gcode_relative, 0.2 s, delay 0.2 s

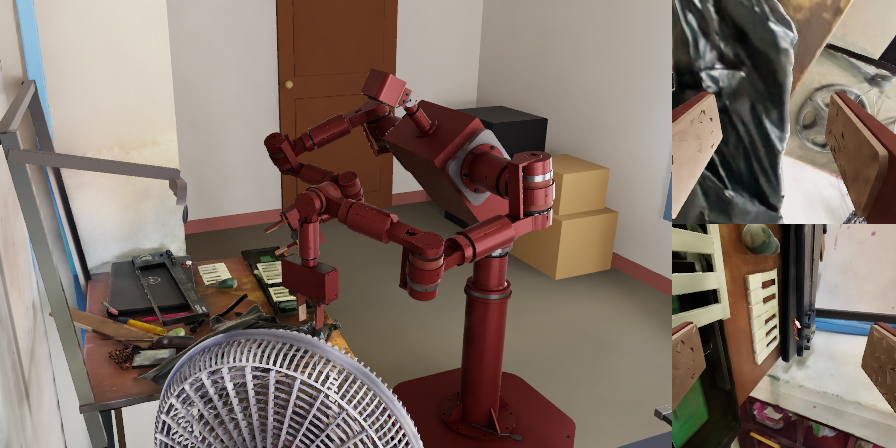R 606 -270 110, 92 -9 -39, 38 -4 92, 74. L 687 251 116, -1 0 -100, -41 91 1, 48. Base. Head 0 63. Camera 1195 1594 876, -37 -86 -34, -92 39 0

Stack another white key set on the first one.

T1 G91 G1 X-8.0 Y8.9 Z0.6 A-0.3 B-0.9 C-0.3 S73.6
T2 G91 G1 X0.0 Y0.0 Z0.0 A0.0 B0.0 C0.0 S48.1
